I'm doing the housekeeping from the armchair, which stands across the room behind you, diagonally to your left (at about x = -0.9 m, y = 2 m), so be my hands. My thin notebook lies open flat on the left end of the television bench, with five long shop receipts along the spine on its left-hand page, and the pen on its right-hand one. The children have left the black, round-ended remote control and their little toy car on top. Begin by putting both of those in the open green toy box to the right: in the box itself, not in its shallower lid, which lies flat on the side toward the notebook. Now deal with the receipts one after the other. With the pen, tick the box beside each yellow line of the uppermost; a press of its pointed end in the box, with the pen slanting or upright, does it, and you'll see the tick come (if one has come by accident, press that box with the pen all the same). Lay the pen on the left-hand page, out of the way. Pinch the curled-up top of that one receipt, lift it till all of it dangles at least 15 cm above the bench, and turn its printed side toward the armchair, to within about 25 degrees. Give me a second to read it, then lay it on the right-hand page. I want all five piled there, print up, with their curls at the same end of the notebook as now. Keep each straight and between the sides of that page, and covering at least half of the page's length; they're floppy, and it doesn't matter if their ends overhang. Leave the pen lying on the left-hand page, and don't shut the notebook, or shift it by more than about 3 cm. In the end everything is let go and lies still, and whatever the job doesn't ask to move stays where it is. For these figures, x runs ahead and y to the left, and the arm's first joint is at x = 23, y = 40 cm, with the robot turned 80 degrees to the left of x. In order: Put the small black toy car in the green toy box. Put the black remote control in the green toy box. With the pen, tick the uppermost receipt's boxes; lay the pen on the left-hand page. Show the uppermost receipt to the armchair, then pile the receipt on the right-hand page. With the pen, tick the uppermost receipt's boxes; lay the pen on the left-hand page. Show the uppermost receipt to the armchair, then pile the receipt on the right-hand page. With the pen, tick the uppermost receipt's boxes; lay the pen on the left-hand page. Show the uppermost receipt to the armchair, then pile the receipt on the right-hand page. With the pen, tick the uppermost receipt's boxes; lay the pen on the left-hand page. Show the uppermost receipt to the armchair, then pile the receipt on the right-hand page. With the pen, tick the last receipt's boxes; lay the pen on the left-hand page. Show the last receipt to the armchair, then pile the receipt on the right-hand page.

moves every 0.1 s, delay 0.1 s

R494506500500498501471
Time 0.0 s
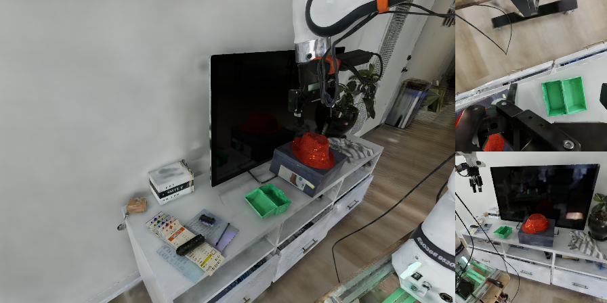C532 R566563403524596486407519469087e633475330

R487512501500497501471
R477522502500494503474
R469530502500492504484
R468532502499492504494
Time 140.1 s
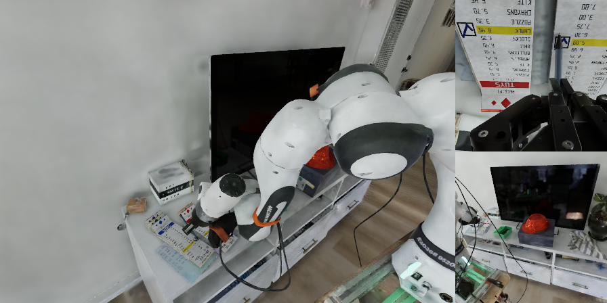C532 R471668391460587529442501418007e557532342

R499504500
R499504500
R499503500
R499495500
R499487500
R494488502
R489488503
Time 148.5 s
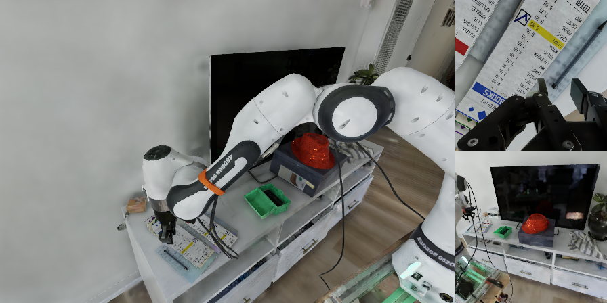C532 R459663375501600502501502400033e560537365

R481498523504472507500
R479500523504472507500
R478502524505472507500
R477503524505472507500
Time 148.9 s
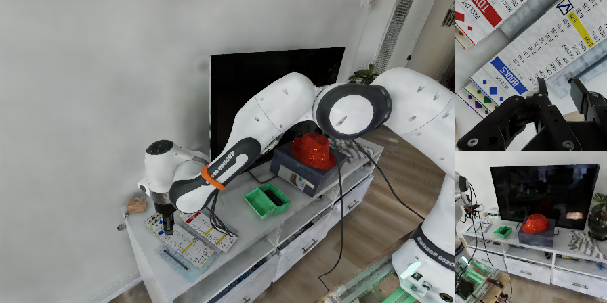C532 R455661384497600506531507405033e561538368

R476503524505472507500
R476503524505472506500
R475503524505472506500
R475503525506472506500
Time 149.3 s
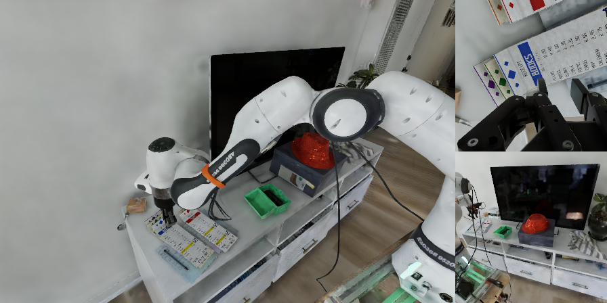C532 R451661390493599510553512416033e561541370

R475508524506474506500
R476512521505478505500
R478514517504481505500
R480512512502487505500
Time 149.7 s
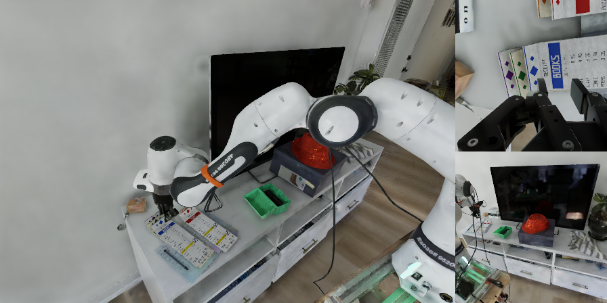C532 R447662397488598513572518433033e561547372

R483513509501491505500
R485512507501494505500
R486512506501495505500
R487511505501496505500
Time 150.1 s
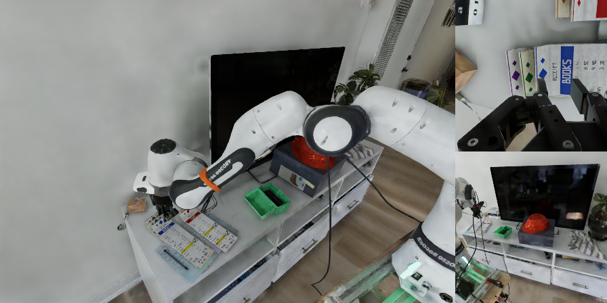C532 R445665399487598513576518438033e560552372

R487511504501497505500
R487511503501497504500
R487509503501497504500
R488507502500497504500
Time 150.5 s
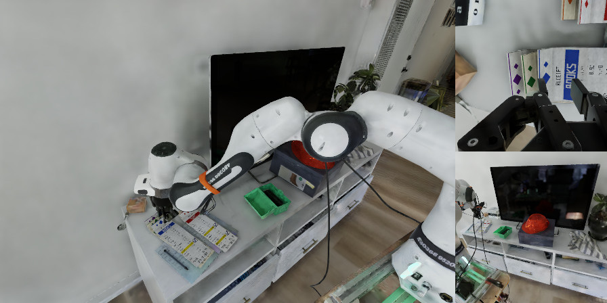C532 R445668400486598513577519439033e560555372

R489504501500498504500
R490502501500498504500
R491501501500498503500
R492501500500498503500
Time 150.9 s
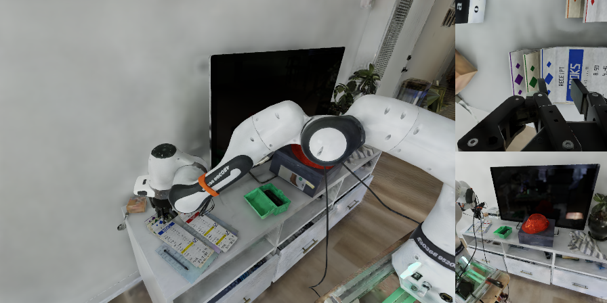C532 R444669400485598513577520440033e560558372

R493501501500499503500
R496502501
R498501502
hold
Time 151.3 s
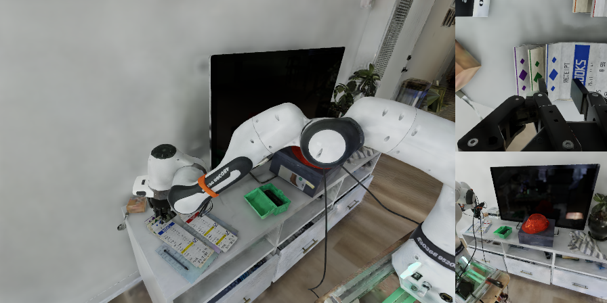C532 R442669400483598513578521441033e560559372

hold
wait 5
R500505502
R499509504500499499500
R499510504
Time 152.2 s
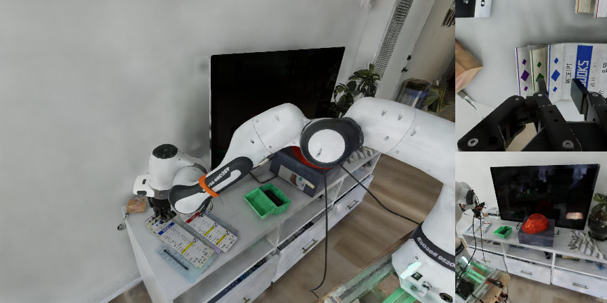C532 R441670401482598513578522441033e560560372

R499512504
R498513503
R498512502
R498512500
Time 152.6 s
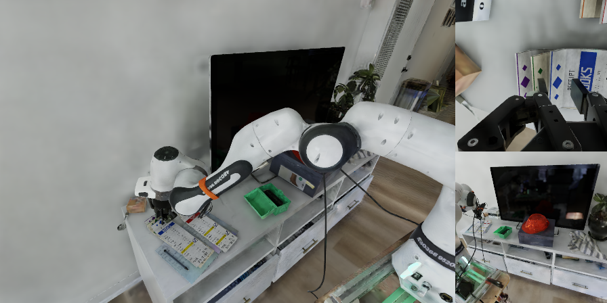C532 R441673402482597513578522441033e561563372

R498511499
R498511498
R499508498
R499505498
